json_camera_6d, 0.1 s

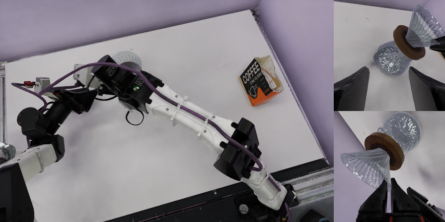R -156 -104 691, -49 -29 82, -21 95 21, 4. L -262 -70 720, 46 -82 33, 73 14 -67, 56. Camera 781, 0 -32 -95
{"right": {"position": [-0.156, -0.104, 0.691], "rotation": [0.844, 0.064, 0.533, -0.208, 0.954, 0.214], "gripper": 0.004}, "left": {"position": [-0.262, -0.070, 0.720], "rotation": [-0.506, -0.550, -0.664, 0.728, 0.141, -0.671], "gripper": 0.056}}

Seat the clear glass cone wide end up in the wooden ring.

{"right": {"position": [-0.154, -0.099, 0.688], "rotation": [0.848, 0.069, 0.526, -0.202, 0.959, 0.199], "gripper": 0.000}, "left": {"position": [-0.262, -0.070, 0.720], "rotation": [-0.506, -0.550, -0.664, 0.728, 0.141, -0.671], "gripper": 0.056}}
